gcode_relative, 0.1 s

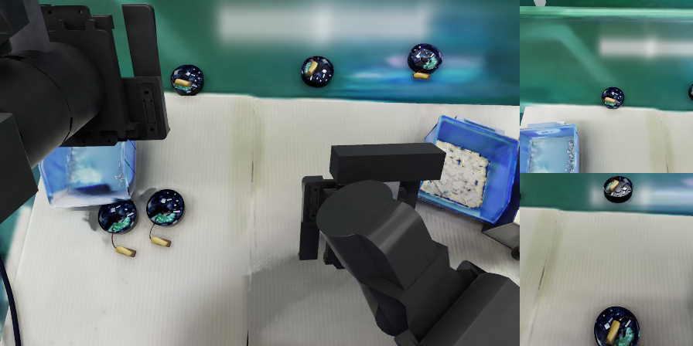R 259 -33 81, 71 8 -70, 6 -100 -5, 72. L 340 207 227, 75 2 -67, 3 -100 0, 74. Camera 156 68 537, 35 0 -94, 0 -100 0

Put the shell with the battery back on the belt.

T1 G91 G1 X9.9 Y0.0 Z-6.7 A0.4 B-0.7 C0.0 S73.6
